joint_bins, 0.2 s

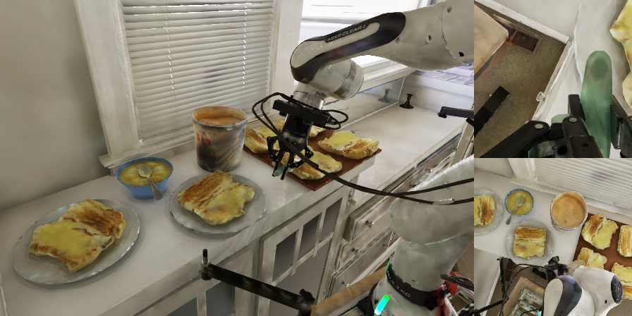R joints -3 -28 12 -148 38 105 44, 320 182 101, -22 50 -84, 80 59 14, 21. Camera -224 604 543, 76 -41 -50, -46 -89 2

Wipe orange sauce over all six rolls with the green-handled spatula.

130 139 131 159 128 112 145 0
